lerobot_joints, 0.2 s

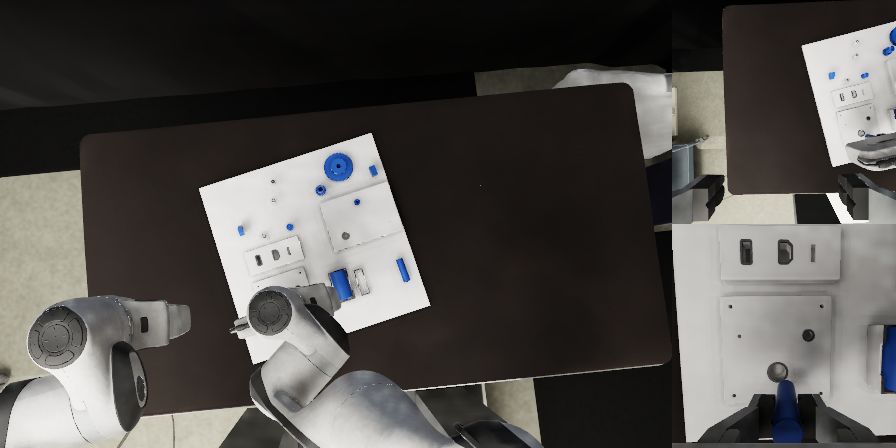R joints 48 24 -2 -132 4 152 75, 356 114 63, -6 -4 -100, 21 -98 3, 15. L joints 5 -25 9 -151 6 128 57, 380 350 292, 2 2 -100, -3 -100 -2, 78. Camera 402 23 1285, 10 -1 -99, -10 -99 0
{"right_j1.pos": 48.3, "right_j2.pos": 24.5, "right_j3.pos": -2.4, "right_j4.pos": -131.8, "right_j5.pos": 3.9, "right_j6.pos": 152.2, "right_j7.pos": 75.4, "right_grip.pos": 20, "left_j1.pos": 5.1, "left_j2.pos": -24.5, "left_j3.pos": 9.5, "left_j4.pos": -151.3, "left_j5.pos": 5.8, "left_j6.pos": 127.9, "left_j7.pos": 56.8, "left_grip.pos": 100}

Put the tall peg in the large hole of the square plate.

{"right_j1.pos": 48.4, "right_j2.pos": 24.9, "right_j3.pos": -2.4, "right_j4.pos": -131.3, "right_j5.pos": 3.9, "right_j6.pos": 152.2, "right_j7.pos": 75.5, "right_grip.pos": 12, "left_j1.pos": 5.1, "left_j2.pos": -24.5, "left_j3.pos": 9.5, "left_j4.pos": -151.3, "left_j5.pos": 5.8, "left_j6.pos": 127.9, "left_j7.pos": 56.8, "left_grip.pos": 100}
